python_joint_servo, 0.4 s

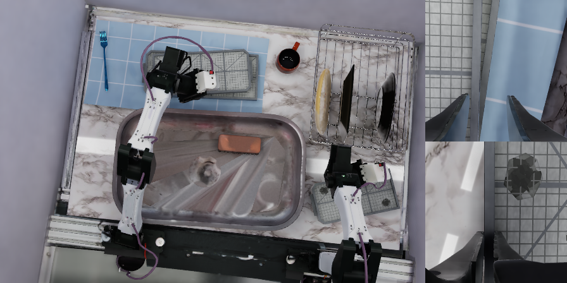R joints 2 90 50 -35 43 66, 291 -383 54, 20 -67 -72, -94 -33 4, 7. L joints -9 138 126 -62 39 61, 498 149 83, 13 -65 -75, -97 -23 4, 28. Camera 148 55 1505, 14 2 -99, 13 -99 0
right.servo_j([0.033, 1.565, 0.878, -0.619, 0.748, 1.152])
right.gripper.move(0.007)
left.servo_j([-0.163, 2.404, 2.206, -1.077, 0.685, 1.066])
left.gripper.move(0.028)

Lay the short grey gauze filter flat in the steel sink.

right.servo_j([0.071, 1.409, 1.232, -1.099, 0.743, 1.136])
right.gripper.move(0.000)
left.servo_j([-0.144, 1.999, 1.820, -0.962, 0.538, 0.819])
left.gripper.move(0.023)
